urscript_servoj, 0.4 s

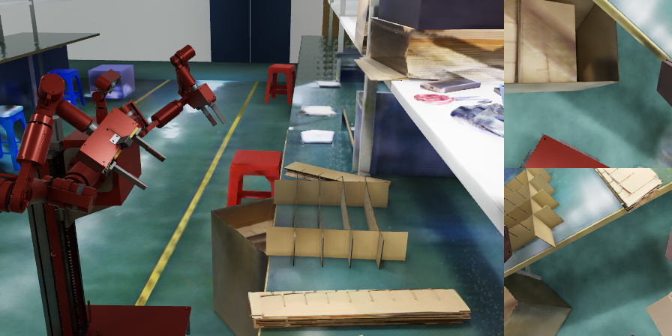R joints 74 20 7 -111 109 112 78, 316 -477 354, 79 1 -62, -33 -84 -43, 94. L joints -31 43 -32 -104 85 -120 87, 409 416 243, 56 0 -83, 48 -82 32, 94. Torso joints 530. Base. Head 0 35. Camera 604 -1727 821, -2 94 -34, 100 3 0
servoj([1.2957, 0.3567, 0.1150, -1.9310, 1.8979, 1.9561, 1.3681]) # right
rq_move(0) # right
servoj([-0.5483, 0.7586, -0.5545, -1.8111, 1.4757, -2.0862, 1.5181]) # left
rq_move(0) # left
set_torso([0.530])
set_base([0.000, 0.000, 0.0000])
set_head([-0.0001, 0.6185])

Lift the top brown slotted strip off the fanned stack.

set_base([0.019, -0.004, 0.0084])
